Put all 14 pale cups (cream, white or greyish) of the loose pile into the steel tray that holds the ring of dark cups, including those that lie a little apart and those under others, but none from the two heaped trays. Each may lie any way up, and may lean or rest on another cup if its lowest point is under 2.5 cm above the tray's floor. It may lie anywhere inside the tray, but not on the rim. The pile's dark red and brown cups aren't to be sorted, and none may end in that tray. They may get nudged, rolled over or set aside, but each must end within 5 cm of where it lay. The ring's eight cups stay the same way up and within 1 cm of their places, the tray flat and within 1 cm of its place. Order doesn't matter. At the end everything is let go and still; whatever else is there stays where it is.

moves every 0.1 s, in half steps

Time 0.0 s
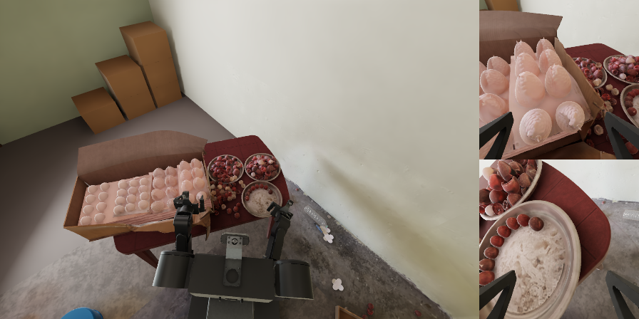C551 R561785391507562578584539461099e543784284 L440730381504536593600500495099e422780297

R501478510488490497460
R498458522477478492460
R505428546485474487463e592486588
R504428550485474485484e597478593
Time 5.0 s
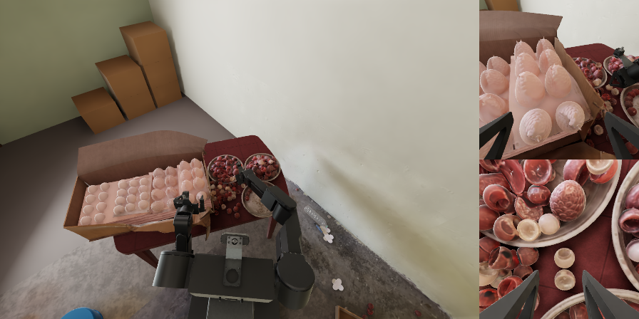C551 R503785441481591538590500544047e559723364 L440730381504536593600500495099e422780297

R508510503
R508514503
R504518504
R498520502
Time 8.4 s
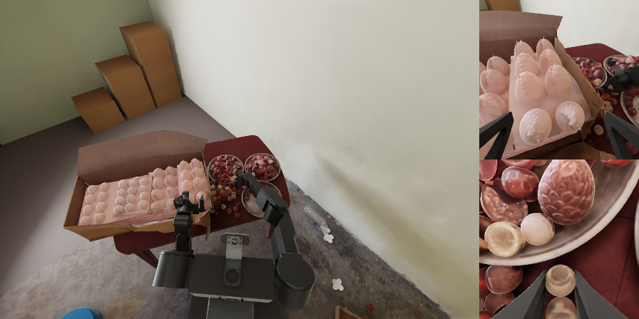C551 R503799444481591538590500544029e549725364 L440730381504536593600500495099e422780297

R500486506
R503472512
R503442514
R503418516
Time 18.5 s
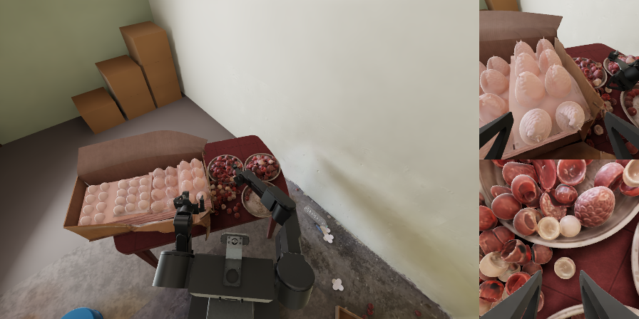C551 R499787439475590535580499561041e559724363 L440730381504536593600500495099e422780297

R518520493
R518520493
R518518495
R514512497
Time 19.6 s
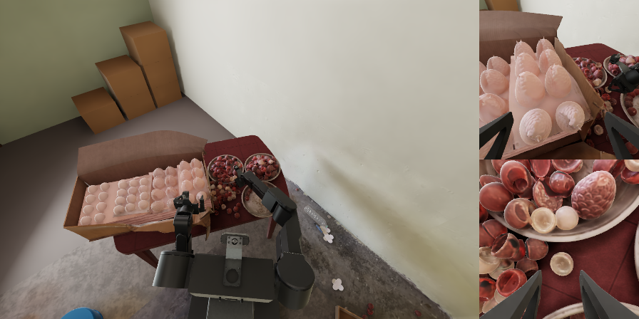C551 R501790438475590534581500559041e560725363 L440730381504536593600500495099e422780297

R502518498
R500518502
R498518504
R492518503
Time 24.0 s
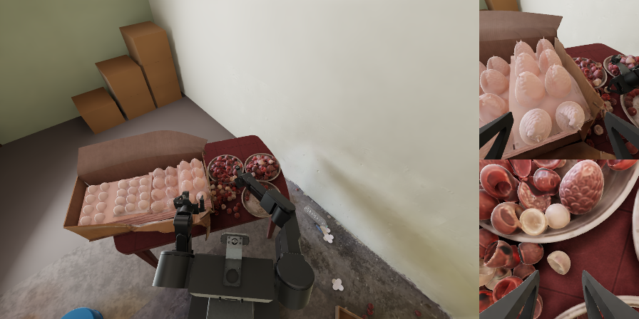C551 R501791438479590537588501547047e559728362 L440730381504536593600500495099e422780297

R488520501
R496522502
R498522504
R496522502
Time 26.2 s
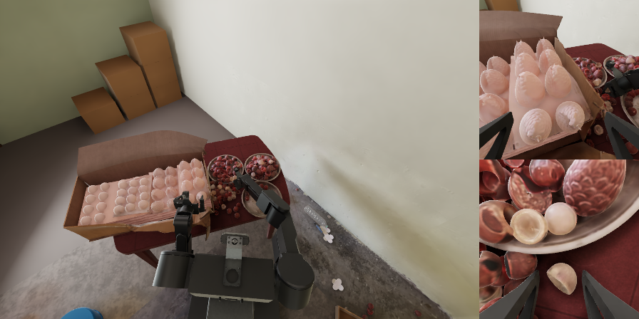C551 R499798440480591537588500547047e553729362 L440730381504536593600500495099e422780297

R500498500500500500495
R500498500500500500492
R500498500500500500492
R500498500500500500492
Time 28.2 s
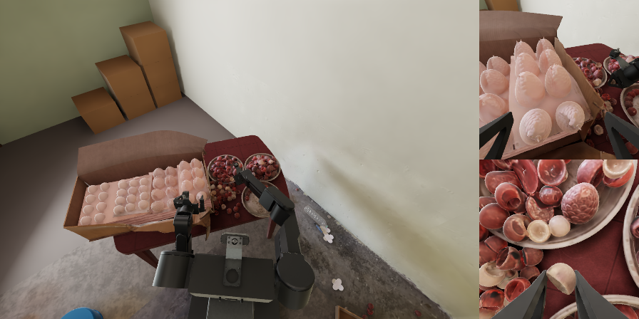C551 R500786440480591537588499548030e557724363 L440730381504536593600500495099e422780297

R508494505
R504494504
R502494504
R502496504
R502496504
R502496504
R502496504
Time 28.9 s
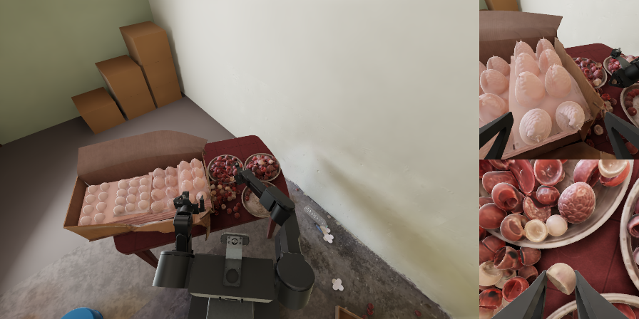C551 R501786441480591537588499548030e558724363 L440730381504536593600500495099e422780297

R502496502
hold
hold
hold
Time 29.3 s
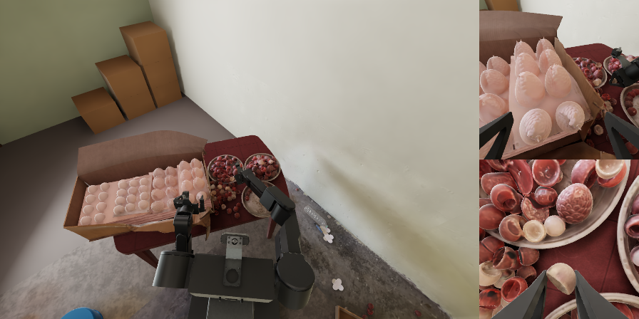C551 R501785441481591537588499548030e560724363 L440730381504536593600500495099e422780297

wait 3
R523494484
R548490469
R567494461498498502500
R565510451
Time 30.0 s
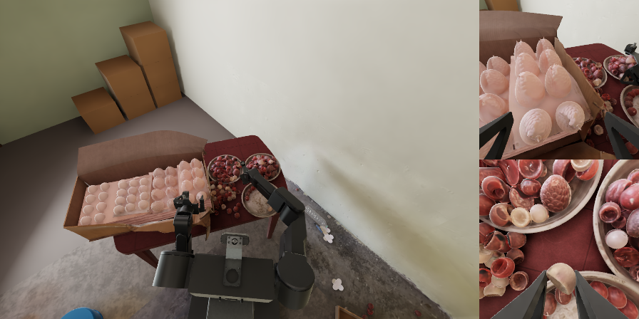C551 R512780438481590539588499547030e571724360 L440730381504536593600500495099e422780297

R552522444496496502500
R548524442494494502500
R527520460494498500500
R534516466e538524469
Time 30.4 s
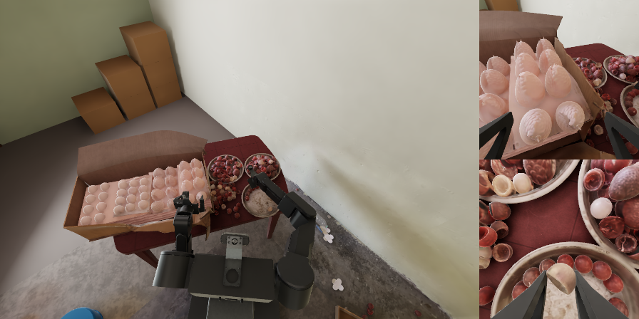C551 R522781431480591537588500548030e583726354 L440730381504536593600500495099e422780297

R539514455496496502500e547526461
R560522446
R552526464
R538520465
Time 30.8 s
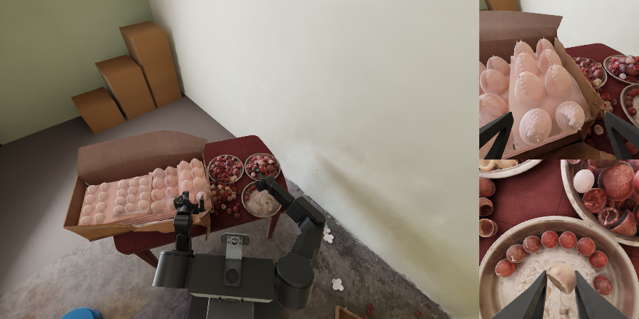C551 R533781425480591537588500548030e593727348 L440730381504536593600500495099e422780297

R535514455
R554518446494496502500
R549524462
R544522465
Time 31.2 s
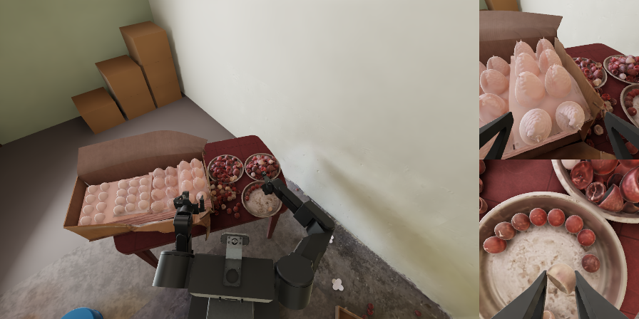C551 R542781419479591536587501549030e602727341 L440730381504536593600500495099e422780297

R537516455
R556520446
R549524462
R534536468
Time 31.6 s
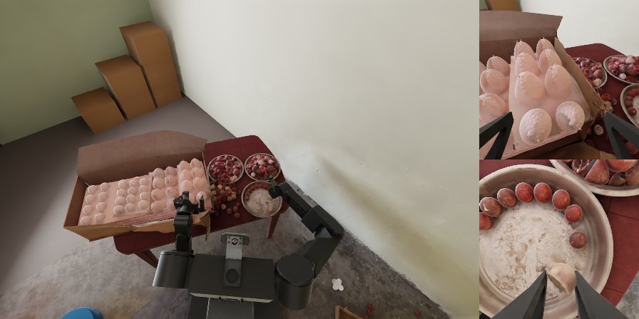C551 R552782413479591536587501549030e609726334 L440730381504536593600500495099e422780297

R522542466496496502500
R531552460492498501500e516524465
R538546469494502498500e514522467
R521546482
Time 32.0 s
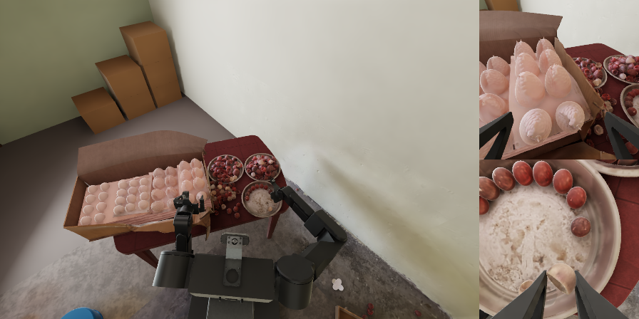C551 R555786409476591534586503551030e611728330 L440730381504536593600500495099e422780297

R509544489
R507546491
R507548489494502496500
R505546490494502498500
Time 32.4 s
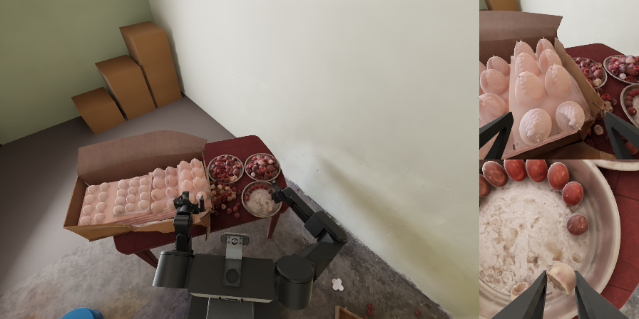C551 R557789409477591535586503551030e611729329 L440730381504536593600500495099e422780297

R499544490
R497546488494500498500
R493546486
R491540489
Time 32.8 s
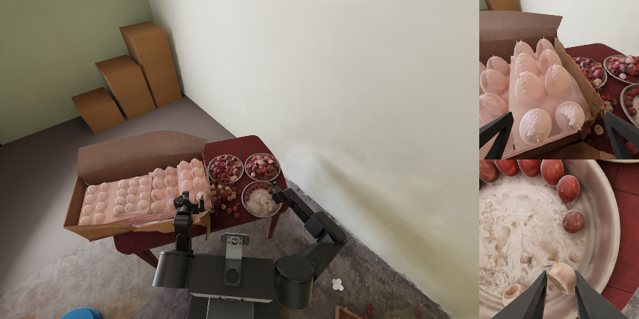C551 R558791409477591535587503550030e611729329 L440730381504536593600500495099e422780297

R487536487
R489532489
R489530489
R489530489
R489530489
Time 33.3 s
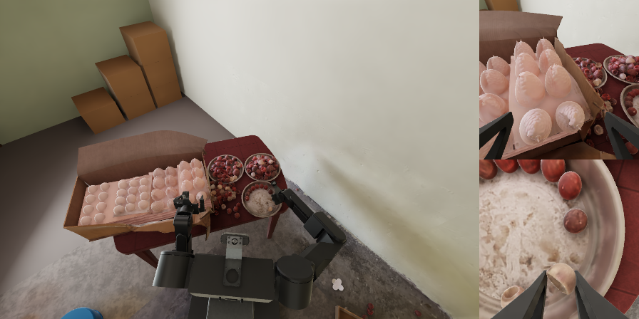C551 R557793409477591534586503550030e611730329 L440730381504536593600500495099e422780297

R489524489
R496512494
hold
hold
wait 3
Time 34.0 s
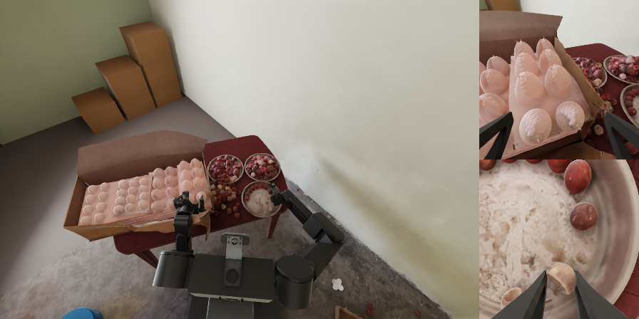C551 R557796408477592533586504550030e610731329 L440730381504536593600500495099e422780297

R500500500500500500514
R500500500500500500513
R500500500500500500508
hold
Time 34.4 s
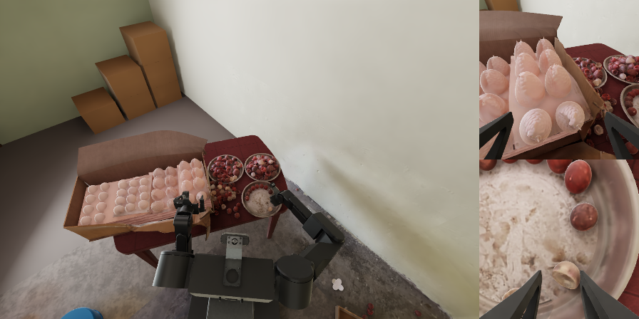C551 R556796408477592533586504550041e610731329 L440730381504536593600500495099e422780297

hold
hold
R502466504
R506430506
R477428516506502504500
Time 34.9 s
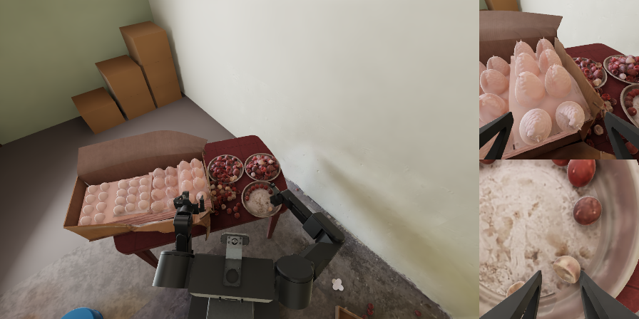C551 R556793407478593530587505549041e609731330 L440730381504536593600500495099e422780297

R446430532515504507500
R428452525511502509500
R435466515507496508500
R435468515508496505500
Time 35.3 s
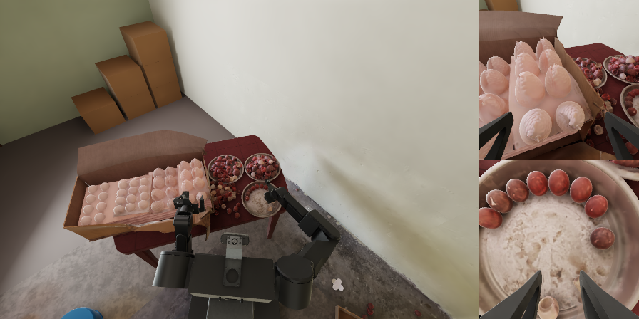C551 R546788410475591535588506546041e606733333 L440730381504536593600500495099e422780297

R441468520508502505500e469520518
R417468520509500509500e458528525
R433476511507498510500
R440490500504498506500
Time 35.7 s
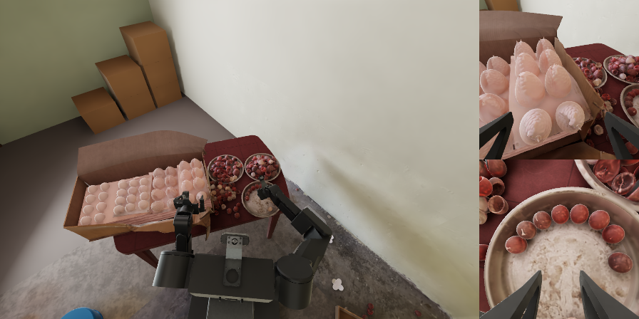C551 R535784414473588539589507545041e599737337 L440730381504536593600500495099e422780297

R442490506504504506500
R416486508505500510500
R434488505504496506500
R448492506504500504500
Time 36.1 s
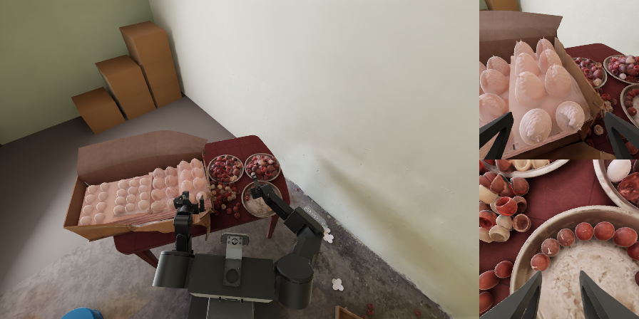C551 R523783416471586542590510543041e592740341 L440730381504536593600500495099e422780297

R447490512504504506500
R418486510505502510500
R440490506502500506500
R452494507502500504500
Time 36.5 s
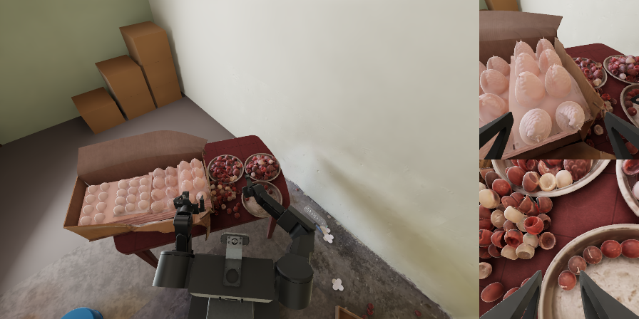C551 R510781417467583545590513542041e583743344 L440730381504536593600500495099e422780297

R453494515504506504500e455518511
R431490517504504506500e439520516
R438492504501500508500
R455496509502502504500
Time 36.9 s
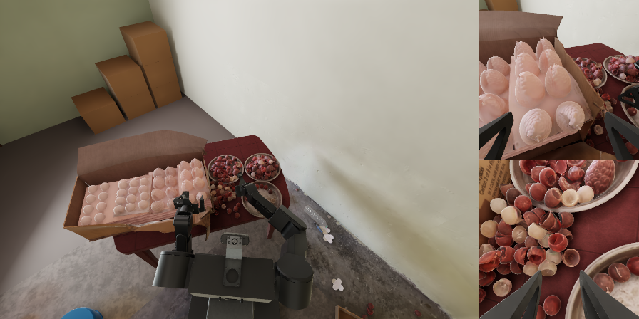C551 R498780419465581548590515541041e573746347 L440730381504536593600500495099e422780297

R457498517504508504500
R435496517502506506500
R442488506502500506500
R453488511504502504500
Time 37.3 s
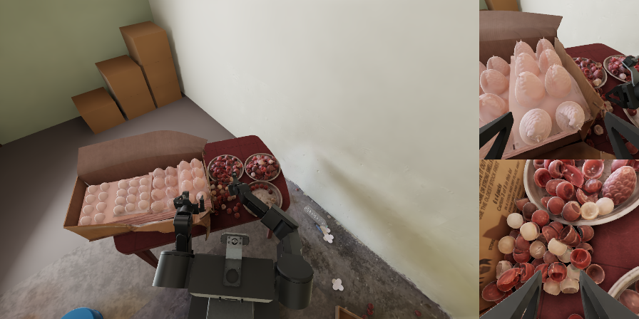C551 R488779421464578551591517538041e564747349 L440730381504536593600500495099e422780297

R455492519504506504500
R441492518502504506500
R445486512504500506500
R467494514
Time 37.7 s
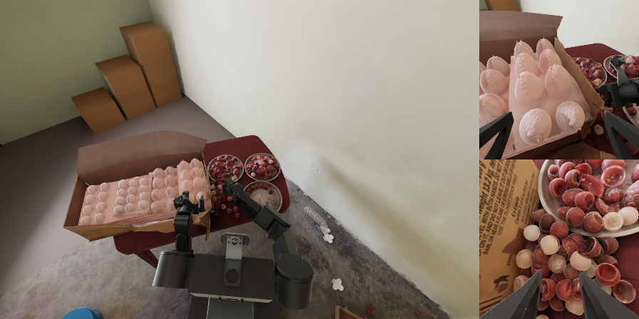C551 R477779422462576552591521537041e556748351 L440730381504536593600500495099e422780297

R483504521504504500500
R483504519
R479500514
R483498513502502502500
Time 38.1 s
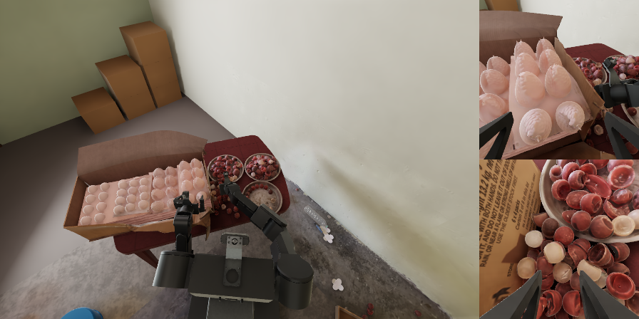C551 R473782424462575554591521535041e551748351 L440730381504536593600500495099e422780297

R489496513
R491496511
R489496511
R489496511
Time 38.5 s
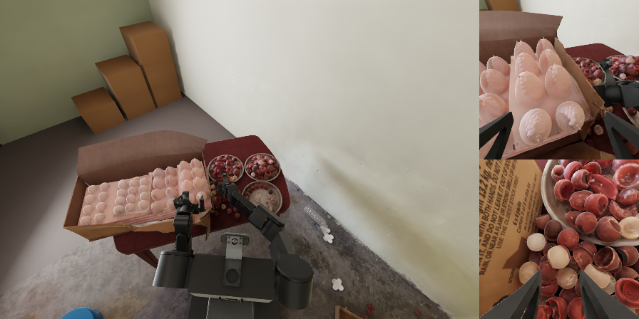C551 R471784425462575554592521534041e548748351 L440730381504536593600500495099e422780297

R491492511504500502500
R497490510
R501492508
R503490508
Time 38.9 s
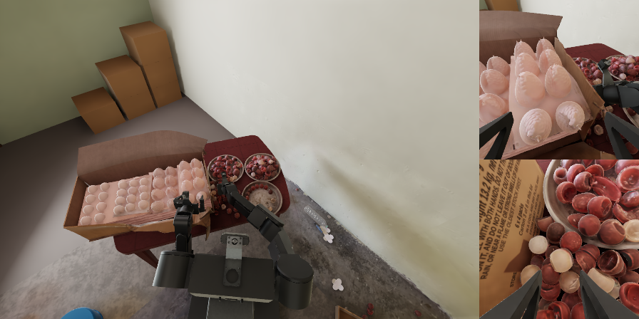C551 R470784425462574555591521535041e547748352 L440730381504536593600500495099e422780297

R501490508
R500488506
R500488506
R500490506
R500490506
R500490506
R500492504
R500494502
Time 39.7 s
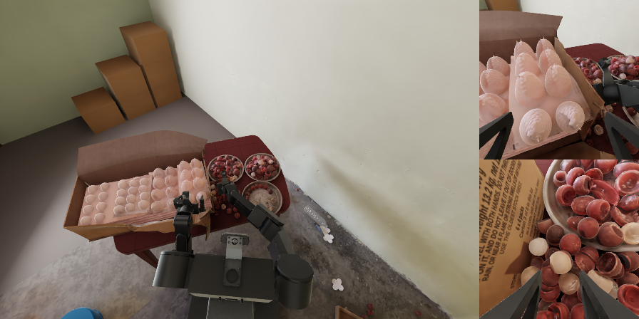C551 R470783426462574555591521535041e547747352 L440730381504536593600500495099e422780297

hold
hold
R498504502
R496510502
R496516502
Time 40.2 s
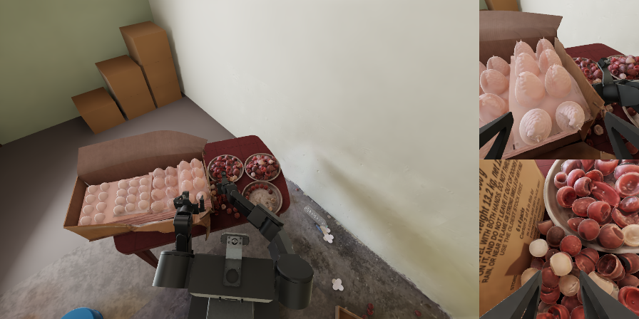C551 R469783427462573556591520535041e547747352 L440730381504536593600500495099e422780297

R498516500
R496516500
R494520502
R494522502
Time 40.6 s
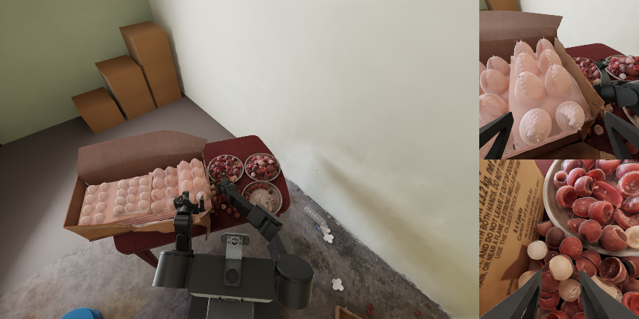C551 R469785428462573556591520536041e546747352 L440730381504536593600500495099e422780297

R494522502e491490509
R496522504e493488509
R501518508
R498518506
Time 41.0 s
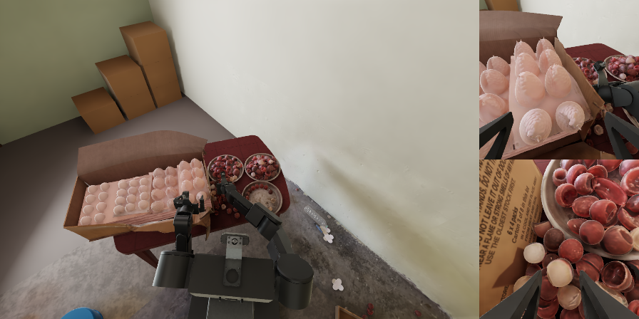C551 R468787429462573556591520535041e545746353 L440730381504536593600500495099e422780297

R494520504
R492520505
R494518504
R498512502
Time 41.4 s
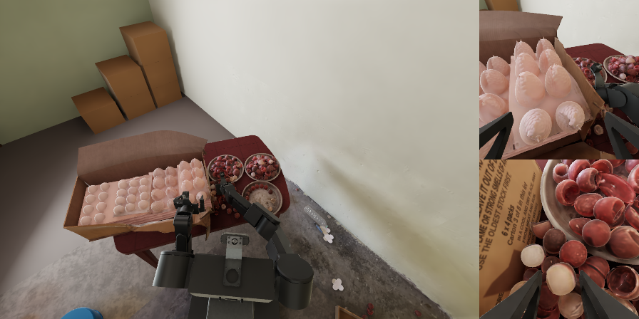C551 R467790430462574556591520535041e543746353 L440730381504536593600500495099e422780297

R500508500
R500504500
hold
hold
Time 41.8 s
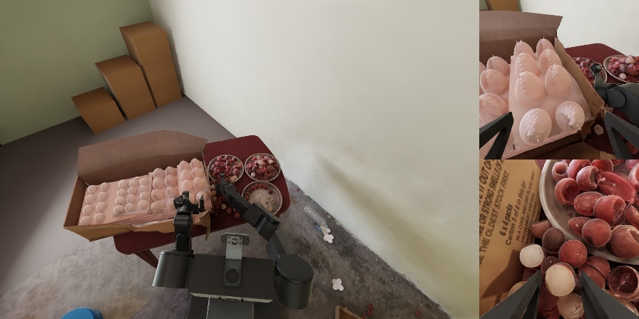C551 R467791430462574556591521535041e542745353 L440730381504536593600500495099e422780297

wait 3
R500502500500500500495
R500502500500500500495
R500500500500500500492
R498498498500500500492
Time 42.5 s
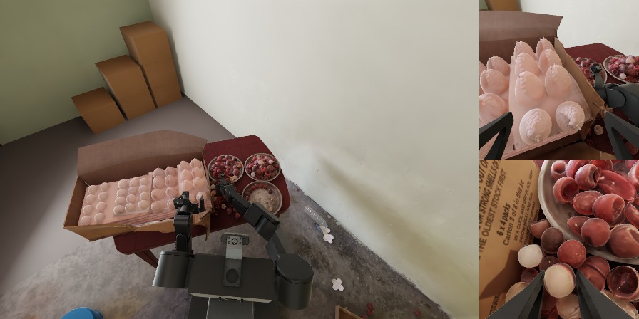C551 R467791430462574556592521535033e542745353 L440730381504536593600500495099e422780297

R498498500500500500492
R498498498500500500492
R498498500500500500495
R498498500500500500495
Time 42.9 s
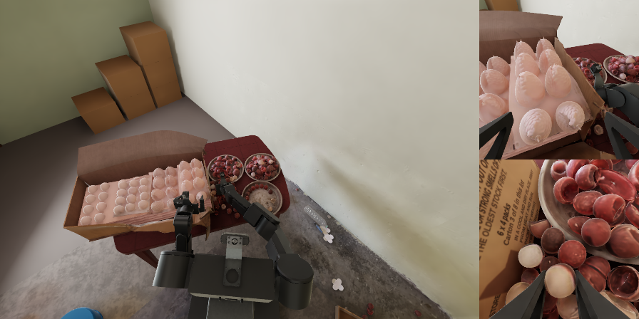C551 R467791430462574556592521535031e542745354 L440730381504536593600500495099e422780297

R498484506500500500506
R501470512
R501454512
R498450506
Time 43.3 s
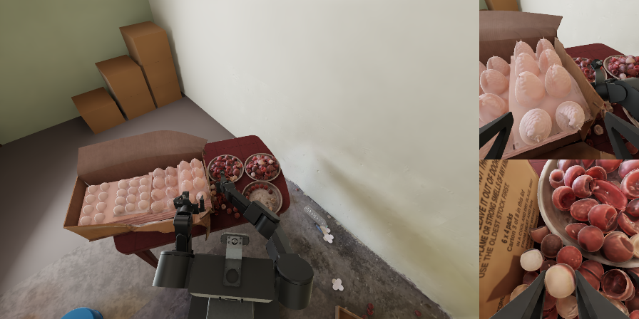C551 R467787431464575555592520534031e543743355 L440730381504536593600500495099e422780297

R521462486502498500500
R552476472500496500500
R580490466
R574510475498502496500
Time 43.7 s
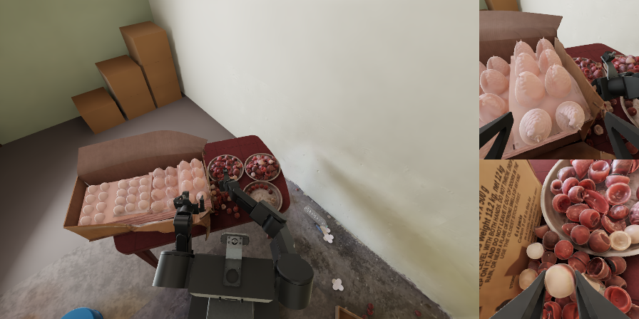C551 R475779428462575555591520535031e552744354 L440730381504536593600500495099e422780297

R559520462
R557514456498496498500
R573512451498494496500
R570520467498500494500
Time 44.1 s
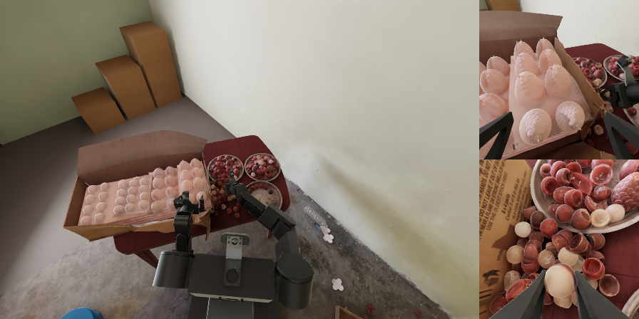C551 R485780422462576553591520537031e563746350 L440730381504536593600500495099e422780297

R564518465
R561514456498496496500
R575516449496496496500
R568518467
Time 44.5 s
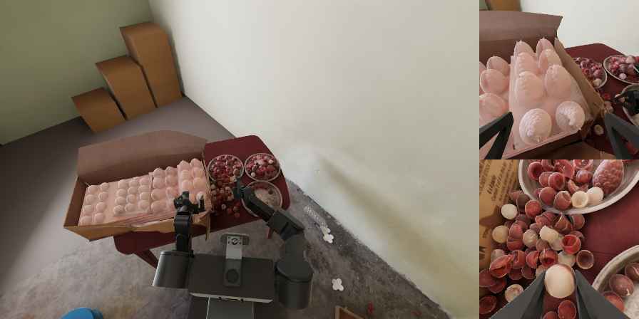C551 R495780416463577551591518538031e574747346 L440730381504536593600500495099e422780297

R561516462498500496500
R561510456496498498500
R579512450496498496500
R568516463
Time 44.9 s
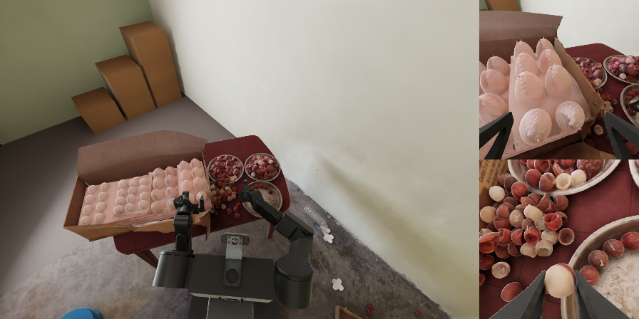C551 R506781410464579550591517539031e584747340 L440730381504536593600500495099e422780297

R559514462496498498500
R559510454
R583512450496500496500e566506439
R567516461496500496500
